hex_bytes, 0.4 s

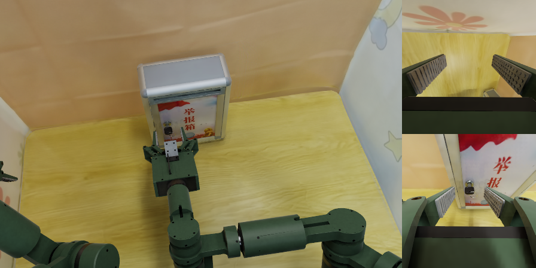R -82 803 456, -15 50 85, 98 0 18, 60. L -423 785 274, -2 95 30, -14 -30 94, 85. Camera 953, 0 87 50, 100 0 0

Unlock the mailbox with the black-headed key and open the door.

80B7F7843800800800684800800800800800800000
